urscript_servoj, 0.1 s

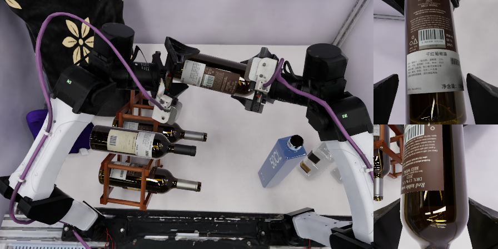R joints 17 72 94 -44 -44 -48, 286 -108 413, 42 87 -27, 83 -24 51, 74. L joints -34 89 115 -54 42 92, 290 8 444, 18 -92 -35, -36 27 -89, 84. Camera -120 -7 981, 45 3 -89, 2 -100 -2
servoj([0.2980, 1.2577, 1.6350, -0.7663, -0.7673, -0.8396]) # right
rq_move(31) # right
servoj([-0.5884, 1.5531, 2.0123, -0.9456, 0.7275, 1.6023]) # left
rq_move(1) # left

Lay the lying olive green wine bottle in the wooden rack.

servoj([0.2976, 1.2493, 1.6716, -0.7065, -0.7909, -0.8517]) # right
rq_move(155) # right
servoj([-0.5211, 1.5283, 2.0244, -1.1923, 0.8129, 1.6554]) # left
rq_move(0) # left
